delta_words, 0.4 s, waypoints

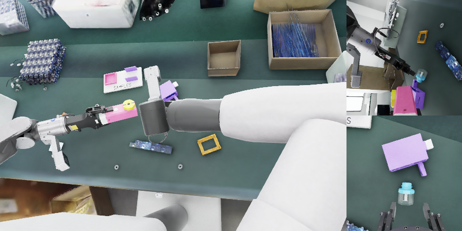R -140 662 251, -6 93 35, 99 1 16, 50. L -329 596 236, 91 28 29, -19 93 -31, 40. Camera 737, -17 92 34, 98 18 0

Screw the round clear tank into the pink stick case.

R left 4 down 8 near 6 tipaway 1 cw 2 close 1 L left 10 near 5 tipnear 1 ccw 1 tipleft 1 close 12
